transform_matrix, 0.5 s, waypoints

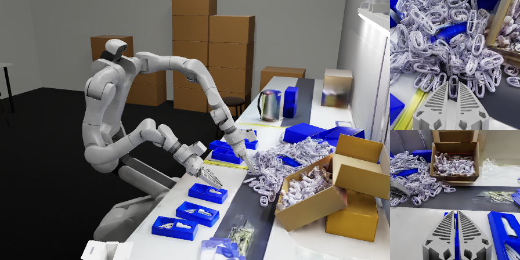R 381 -254 71, 78 -7 -62, -10 -99 -1, 9. L 523 -17 42, 49 8 -87, 16 -99 0, 27. Base. Camera 544 -1634 836, -18 92 -34, 98 19 0
right matrix: 0.620 -0.105 0.778 0.381 -0.076 -0.994 -0.073 -0.254 0.781 -0.014 -0.624 0.071; gripper: 0.009
left matrix: 0.859 0.156 0.487 0.523 0.134 -0.988 0.080 -0.017 0.493 -0.004 -0.870 0.042; gripper: 0.027
base: 0.000 0.000 0.000

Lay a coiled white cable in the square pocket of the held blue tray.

right matrix: 0.559 0.383 0.736 0.376 0.220 -0.924 0.313 -0.269 0.799 -0.013 -0.601 0.066; gripper: 0.000
left matrix: 0.891 -0.142 0.432 0.442 -0.137 -0.990 -0.042 -0.068 0.433 -0.022 -0.901 0.082; gripper: 0.022
